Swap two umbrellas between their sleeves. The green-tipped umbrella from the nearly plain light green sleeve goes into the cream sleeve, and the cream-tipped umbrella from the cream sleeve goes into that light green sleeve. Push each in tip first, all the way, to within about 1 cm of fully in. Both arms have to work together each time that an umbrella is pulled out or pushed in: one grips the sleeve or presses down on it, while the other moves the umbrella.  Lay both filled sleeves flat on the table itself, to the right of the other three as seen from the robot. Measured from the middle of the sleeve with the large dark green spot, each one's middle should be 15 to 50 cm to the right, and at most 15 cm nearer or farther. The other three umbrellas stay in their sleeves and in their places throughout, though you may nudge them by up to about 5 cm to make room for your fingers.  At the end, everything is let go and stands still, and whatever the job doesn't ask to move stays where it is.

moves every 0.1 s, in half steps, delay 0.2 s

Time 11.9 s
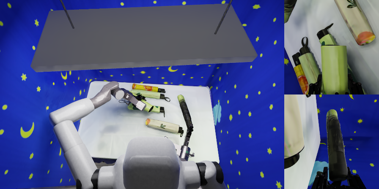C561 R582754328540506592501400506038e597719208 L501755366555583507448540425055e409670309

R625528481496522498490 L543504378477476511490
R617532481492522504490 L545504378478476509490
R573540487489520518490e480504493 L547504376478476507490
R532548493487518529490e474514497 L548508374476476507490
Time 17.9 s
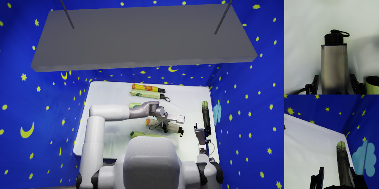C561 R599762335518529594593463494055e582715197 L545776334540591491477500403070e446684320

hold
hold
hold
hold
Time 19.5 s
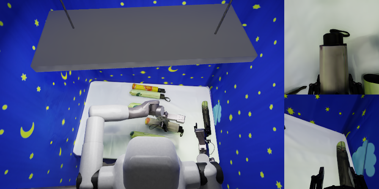C561 R599762335517529594592461495055e583715198 L545771334539592490476499403056e444684320

R406472542507466466500 L447452566522520491490
R400470546509464466500 L422478587524522493490
R400472544511464466500 L418484590524524491490
R396474541512466462500 L414486594525524489490
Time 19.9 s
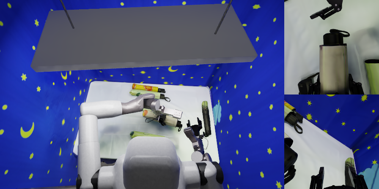C561 R583757342504523597581442510055e589718202 L538758342542590495466510406056e436676320

R394480539510470460500 L412486596525524489490
R390482535510476458500 L414486594525524487490
R389484531512480456500 L414484596523524485490
R385488527514486457500 L412486596523522483490
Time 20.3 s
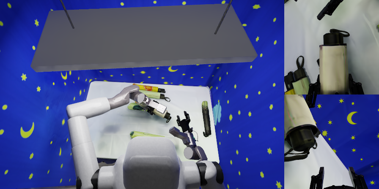C561 R563753350488518598557421521055e595723211 L522756360549587502450530419056e424672316

R385490525518490457500 L412488596521522483490
R383492523522492459500 L416490590519520483490
R383496521524496459500 L420490591519520483490
R384498533521498467500 L441490569513514487490
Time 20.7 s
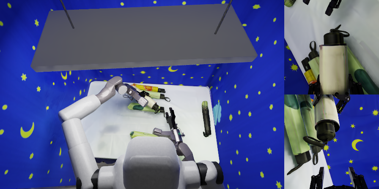C561 R541751355485511598524404515055e593733223 L505753378560580504441548436056e418675314

R386496543519496475500e440550581 L460492552508508490490
R420494549513498487500e455536572 L487494525504504494490
R448494546 L497496512
R477496527 L504496502
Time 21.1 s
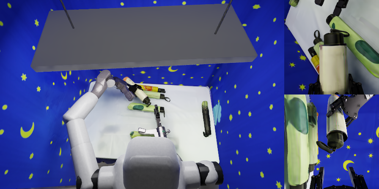C561 R520751362485501599502400501055e583742236 L494752390567574504439558446056e420680315

R492496510 L504496502
L504496500
L504494500
L504496500
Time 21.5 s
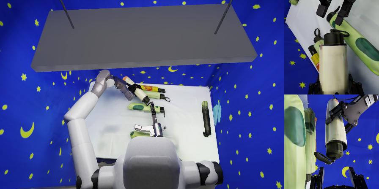C561 R516751366485499599501400499055e579745241 L494752391567574504439558446056e421681315

hold
hold
R485498519
R470498537498500498500
R464496544
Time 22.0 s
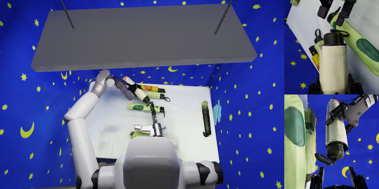C561 R515751367485500599501400500055e578745242 L494751390567574504439558446056e421681315

R464496542
R473498533
R479498523
R487500511e499502522
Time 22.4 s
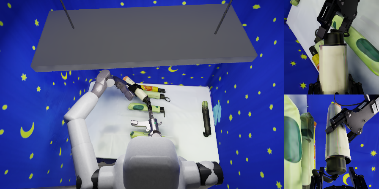C561 R509751375485500599500400500055e573747249 L494751390567574504439558446056e421681315

R494500504e503500516
R496500500 L502500496
R496502500 L504500496
R496502500 L504500496
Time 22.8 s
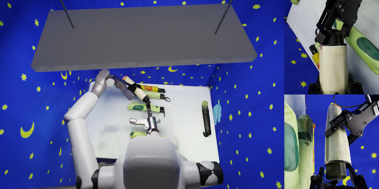C561 R508750377485500599500400500055e571747253 L493751391567574505440558446056e421680315

R496502500 L502500496
L502500496
L504500496
L504500496
L504500496
L504500496
L504500496
L504500496
R498502498498500500469 L504500496
R498502498498500500469 L504500496
R498502498500500500478 L504500496
R498498498500500500483 L504502496
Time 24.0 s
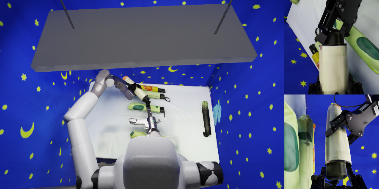C561 R507751377485501599500400501045e571747253 L493751391567574505440558446056e421680315

R519498475500500500484 L504502496
R538496452500500500484e552490466 L504502496
R563498425e579478441 L498502502
R578496409 L490502506
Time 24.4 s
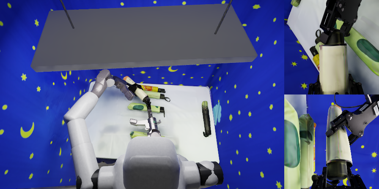C561 R508750375485501599500400501042e572747252 L494751390568573504439559447056e421680315

R584498402 L492502504
R586498400 L494502504
R583498398500504500490 L496502502
R581498395
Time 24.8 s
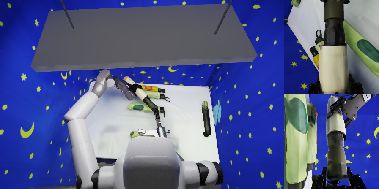C561 R524750357485501599500400501042e590739236 L495751390568573504439559446056e421681316

R577498393500506500490
R573498391500508498490
R572502415498514498490
R573502443498518498490
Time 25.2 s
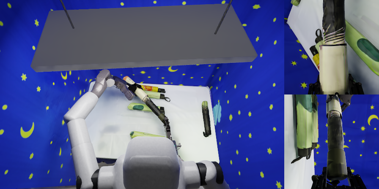C561 R539749336488500599501400500042e603725221 L494751391568574504440559446056e421681315

R586498496498532496490
R598496536496544496490
R610494557498548498490
R613494561500546498490
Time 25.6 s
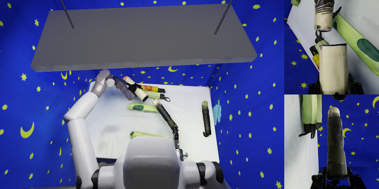C561 R555752328506504600499400505042e604718213 L494751391568574504439559446056e421681315

R618510553500538496490
R618518547500530496490e466528505
R610532537496524500490e468522501
R601540528494522506490
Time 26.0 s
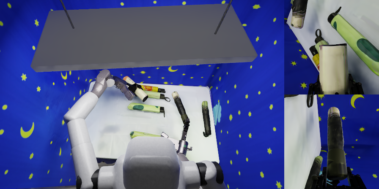C561 R577755338534508594500400508042e597725214 L494751390568574504439559446056e421681315

R561544517489520520490
R526540509487518531490
R506524504496514540490
R506510504504512544490
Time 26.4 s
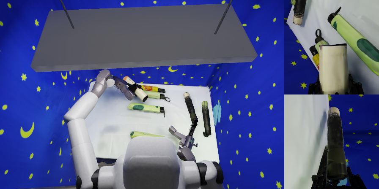C561 R592766342545521587513402517042e592729215 L494751390568574504439559446056e421681315

R506512500506510546490
R508510498506508546490
R508510496506508546490
R510508496506508546490
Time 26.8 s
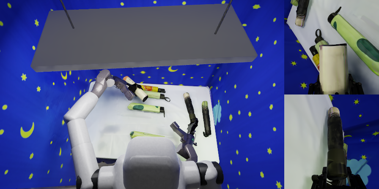C561 R591771343541535584546412514042e586730213 L494751390568574504439559446056e421681315

R510506498504506546490
R510504498504506544490
R510506498504506544490
R510506498504506546490
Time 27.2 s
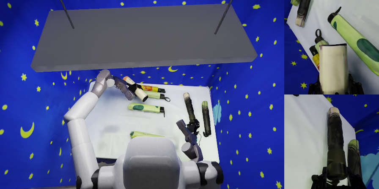C561 R591774343530546584574434510042e581729210 L494751390568574504439559446056e421681315

R510504498504506546490
R510504498504504544490
R512504499504504536490e510496498
R514504499503504532490e516496499
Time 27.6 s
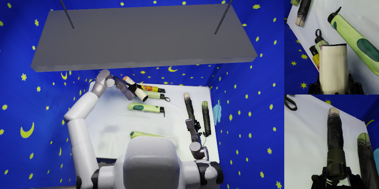C561 R590776343514552584593464507042e577729209 L494751390568574504439559446056e421681315

R512502501501500522490
R510502500501500514490
R508500500502502506490
R506498500
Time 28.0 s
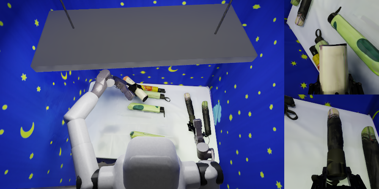C561 R590778343503553585599485506042e578729208 L494751390568574504439559446056e421681315

R506496500
R506496500
R506496500
R508496500
R506496500
R504498500
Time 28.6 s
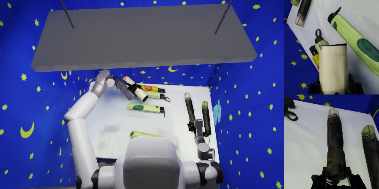C561 R590778343502553585599487506042e578729209 L494751390568574504439559446056e421681315

hold
hold
R500500500500500500515
R500498500500500500515
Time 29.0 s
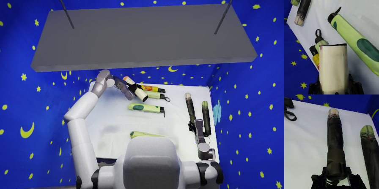C561 R591778343503553585599487505042e578729209 L494751390568574504439559446056e421681315

R500500498500500500512
R500504496
R501482486512498501500e509476476
R501456476526496501500e506458460
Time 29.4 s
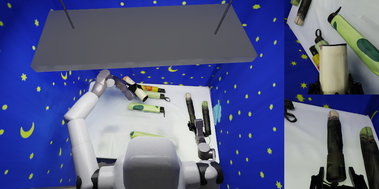C561 R591777343503552585599486505055e578728208 L494751390568574504439559446056e421681315

R527464439524506497500
R550474412522518495500
R573496399510522498500
R587512398498522502500e510422450
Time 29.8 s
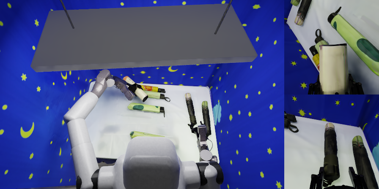C561 R594768337505535593599485500055e577720200 L494751390568574504439559446056e421681315

R573512423492514502500e540432466
R548514446488502501500
R523506475492500502500
R508504490
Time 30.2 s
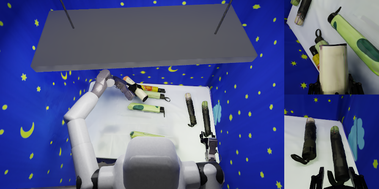C561 R609768320516535592598487488055e576708192 L494751390568574504439559446056e421681315

hold
hold
hold
R510516510492500502500
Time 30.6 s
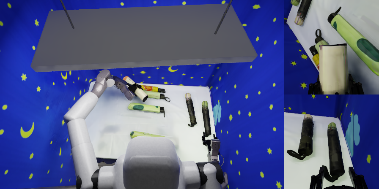C561 R611769318516537591598487488055e578706191 L494751390568574504439559446056e421681315

R521532519484500501500
R519530531484502501500
R511528532484502501500
R503520530488500501500e529522523
R499514524492500502500
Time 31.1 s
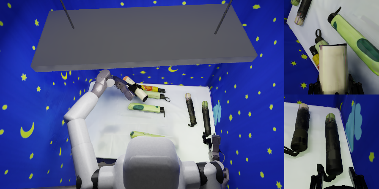C561 R614775321517548586598486488055e583709194 L494751390568574504439559446056e421681315

R497508514
R498502506
hold
hold
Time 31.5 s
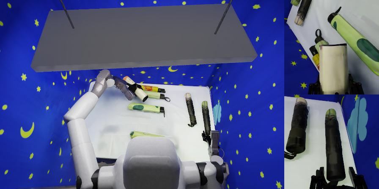C561 R615778324517552584598486489055e586712197 L494751390568574504439559446056e421681315

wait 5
R500500500500500500469
R500500500500500500469
R500500498500500500479
R500500498500500500487
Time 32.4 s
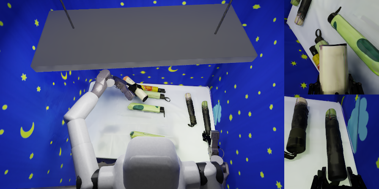C561 R615778325517552584598487489042e586712197 L494751390568574504439559446056e421681315

R495498470500500500487
R493496440500500500487
R495494434495500484490
R501490442491500470490
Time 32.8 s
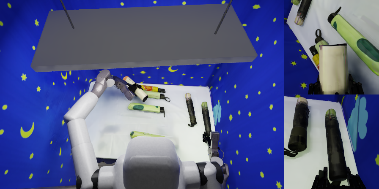C561 R614778321516552584599487489039e585710195 L494751390568574504439559446056e421681315

R495490468492500462490
R497490488490500456490
R494488500490498456490
R496488502490498456490
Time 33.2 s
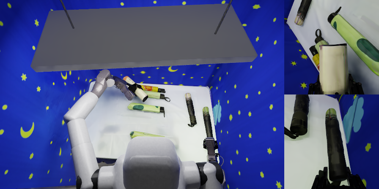C561 R614776312529551581592463490039e580703190 L494751390568574504439559446056e421681315

R496488502490498456490e514506507
R496486504490496456490e520508509
R494484504488494455490
R496486504488494455490
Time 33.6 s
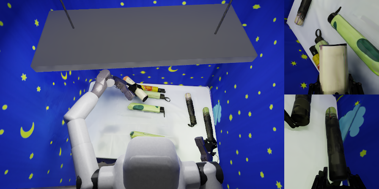C561 R615774311545545577574433496038e581704191 L494751390568574504439559446056e421681315

R496486504490494456490
R498486502488494455490
R498484502488494455490
R498484502488492455490
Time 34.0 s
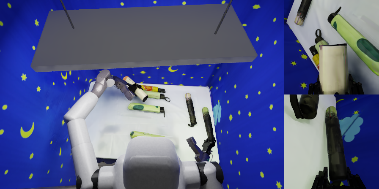C561 R615770312556535575548412505038e584707193 L494751390568574504439559446056e421681315

R498474504494490456490
R498462502500488456490
R474452499511478466490
R452450494517470475490
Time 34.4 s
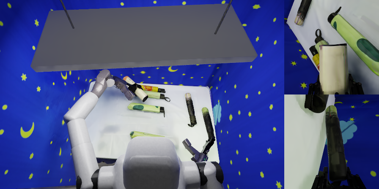C561 R615766312561521577516402513038e587708195 L494751390568574504439559446056e421681315

R417466480513462489490
R391476475510456496490
R378478489506456500490
R378478507504458502490
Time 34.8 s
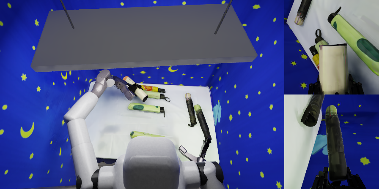C561 R602757310543504590500400504038e591703194 L494751390568574504439559446056e421681315

R379476531504462502490
R382476545504466502490
R387470559506470502490e538544544
R389468567506472502490e536554552
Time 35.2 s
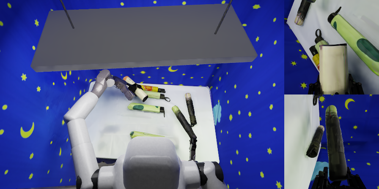C561 R578754312516503599500400503038e597700196 L494751390568574504439559446056e421681315

R393468567506472500490
R399466564506472500490
R424472551504480502490
R444474538506486502490
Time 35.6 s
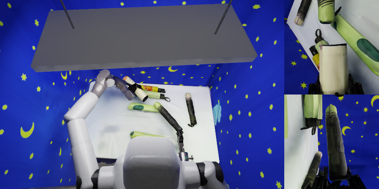C561 R559752323498503600499400503038e603709204 L494751390568574504439559446056e421681315

R471482519504492500490
R490486508
R498490502
R498490502
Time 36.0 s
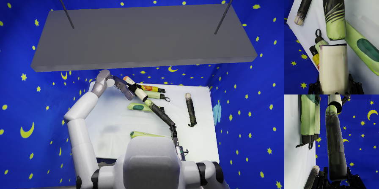C561 R547749330487502599500400502038e604715210 L494751390568574504439559446056e421681315

R498490502
R498490502
R498494502
R500496502
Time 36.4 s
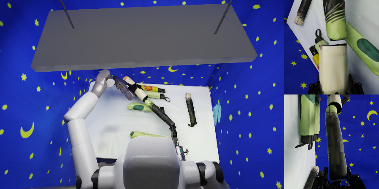C561 R547748330487502599499400502038e604715210 L494751390568574504439559446056e421681315

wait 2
R498500502504506502490
R496502504506512504490
R496508502502510504490
R496506502502508502490
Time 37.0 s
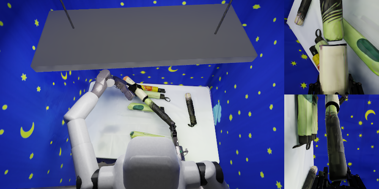C561 R547748331489499599500400499038e602717210 L494751390568574504439559446056e421681315

R494504506
R489504512
R487504517
R483502521
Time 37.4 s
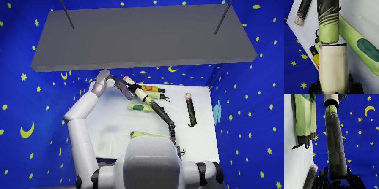C561 R545748332494498600502400498038e597720210 L494751390568574504439559446056e421680315

R481502521
R479500521 L510498492
R485500513 L517500489500506498490
R490500508 L521500483500508496490
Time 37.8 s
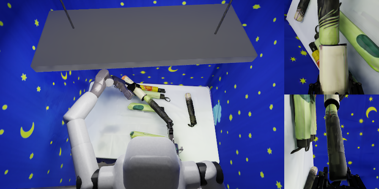C561 R543749335495498600501400498038e595724212 L491751393566574507440558445056e421680315

R492500502 L525500479498508498490
R492500502 L525502479496508498490
R494500500 L525502477496508498490
R494500500 L525502479498508496490
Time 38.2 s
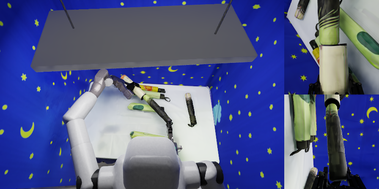C561 R542749337495498600501400498038e594725213 L491751394566574508441559445056e420680315

R494500500 L525502479498508496490
R494500500 L525502477498508498490
R494500500 L525502477498508498490
R494500500 L525502479498508498490
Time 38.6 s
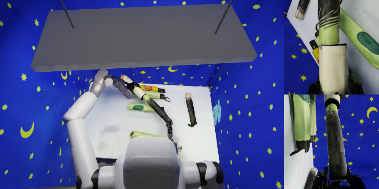C561 R542749337495498600501400498038e594726213 L491751394566574508441559445056e420680315

R494500500 L525502479498508498490
R494500500 L525502479498508498490
R494500500 L525502479498508498490
R507500486 L525502479498508498490
R519500471 L525502479498508498490
R523500469 L521502483498506498490
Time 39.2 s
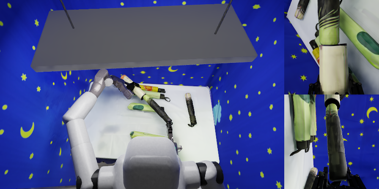C561 R542749336495498600501400498038e595725212 L491751393567574508441559445056e420680315

R521502471 L510502492
R515504483
R506504492
hold
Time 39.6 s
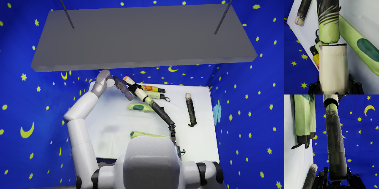C561 R546748331494497600502400497038e598720209 L494751390568574505439559447056e421680315

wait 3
R502506502 L498500498
R504508506 L498500498500496500490
R504508508 L496500498500494500490
R504504508 L496498498
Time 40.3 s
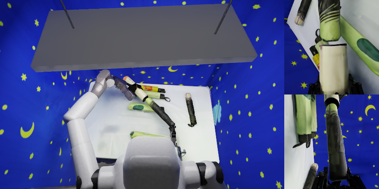C561 R547749331494498600502400498038e598719209 L494751390568574505440559446056e421680315

R498504510
R491502512
R483502517
R479502521
